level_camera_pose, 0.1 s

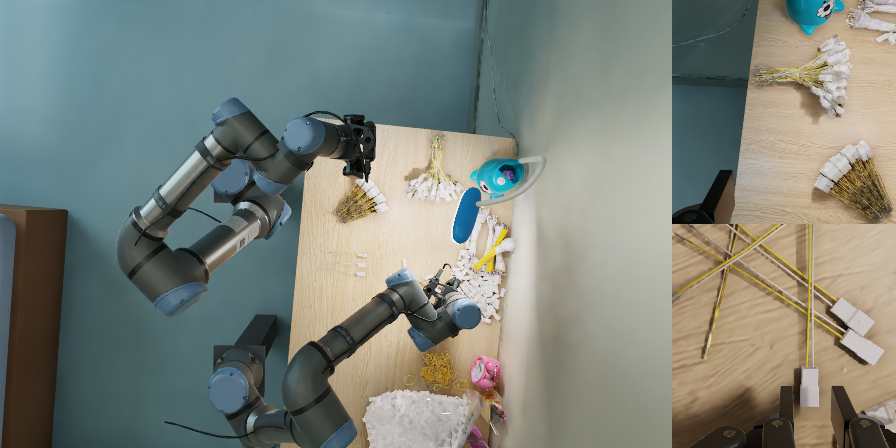R 326 1950 -270, -7 100 5, 49 0 87, 23. L 83 1562 138, 49 87 -2, -2 -1 -100, 87. Camera 1995, 0 100 -3, 100 0 0
R581987182493600505549500587023 L521890285549587498498499400087

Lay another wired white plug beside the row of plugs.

R582991182490599506550500587022
